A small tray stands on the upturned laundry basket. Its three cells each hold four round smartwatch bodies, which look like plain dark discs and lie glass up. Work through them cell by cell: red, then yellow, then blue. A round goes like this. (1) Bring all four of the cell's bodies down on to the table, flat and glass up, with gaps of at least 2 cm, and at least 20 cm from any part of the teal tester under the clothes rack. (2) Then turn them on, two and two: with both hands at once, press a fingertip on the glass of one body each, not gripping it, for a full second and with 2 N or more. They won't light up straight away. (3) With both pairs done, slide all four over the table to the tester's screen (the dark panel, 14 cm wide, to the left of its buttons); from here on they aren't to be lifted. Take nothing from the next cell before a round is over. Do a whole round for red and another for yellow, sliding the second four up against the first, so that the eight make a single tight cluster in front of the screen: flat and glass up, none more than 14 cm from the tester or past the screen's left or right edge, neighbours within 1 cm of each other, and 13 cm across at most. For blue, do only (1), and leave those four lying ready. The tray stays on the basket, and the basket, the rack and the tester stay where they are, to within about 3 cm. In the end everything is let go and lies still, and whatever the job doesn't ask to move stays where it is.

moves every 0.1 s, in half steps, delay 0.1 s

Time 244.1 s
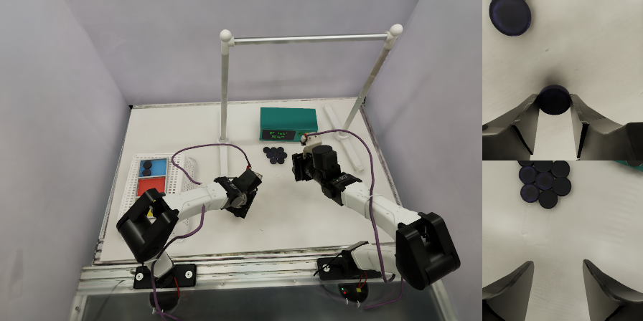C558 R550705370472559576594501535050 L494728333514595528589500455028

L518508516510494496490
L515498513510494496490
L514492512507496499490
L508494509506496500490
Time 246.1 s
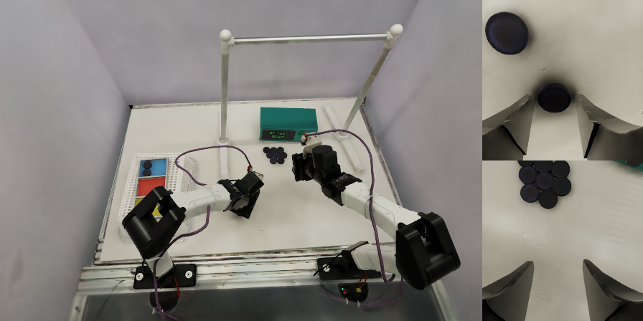C558 R550706370472559576594501535050 L496731335514594532591501458039

L490434504501498499500
L481400509503496497500
L438378527503486497500
L395374539503478497500
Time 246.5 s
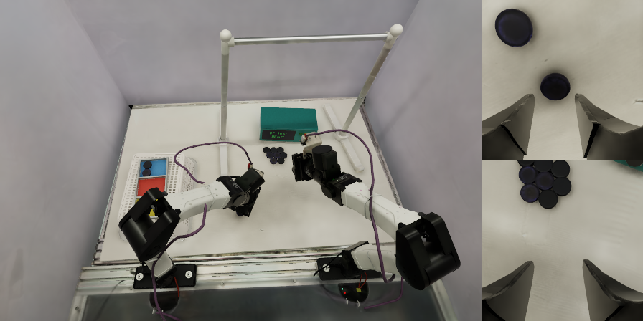C558 R550706370472559576594501535050 L496723336514594532591501459039

L349390551499470501500
L331404545494470503500
L335414541493474504500
L341418539493478501500
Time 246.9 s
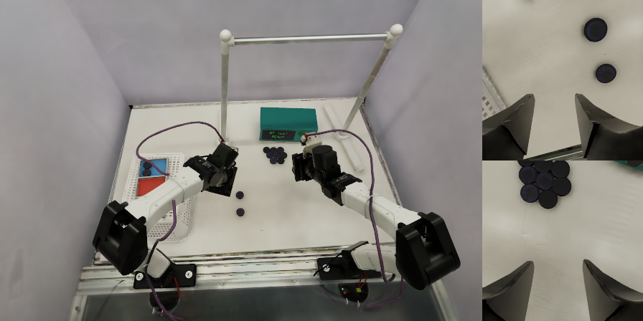C558 R550706370472559576594501535050 L475705347508592538597501477039

L341430539494480500500
L338444541494480500500
L336466543496482498500
L338484547496482498500
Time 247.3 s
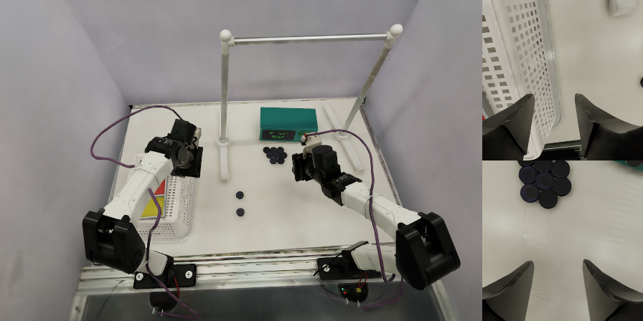C558 R550706370472559576594501535050 L448694356500592538600502496039

L350504549494484497500
L362516550493486495500
L383516547496494496500
L399512543500498494500
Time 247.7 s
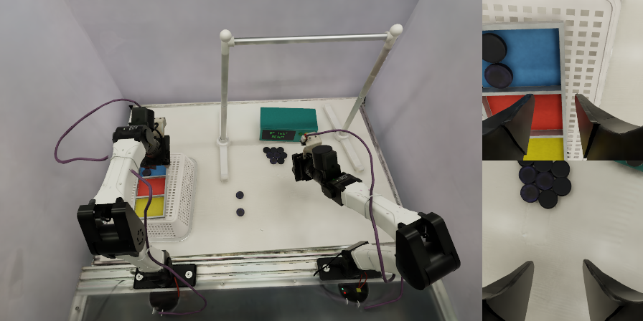C558 R550706370472559576594501535050 L423694364494593535599502512039

L422516536500504494500
L438522529502506496500
L465526521502508496500
L482528516503508494500
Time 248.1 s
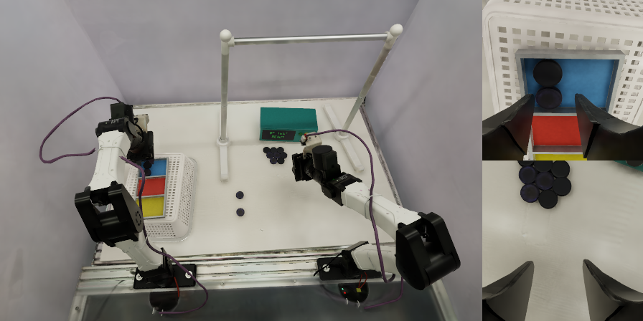C558 R550706370472559576594501535050 L410696368493594533599502515039

L492518515506508495500
L496512514507506496500
L497514508504504496500
L498514507503504494500
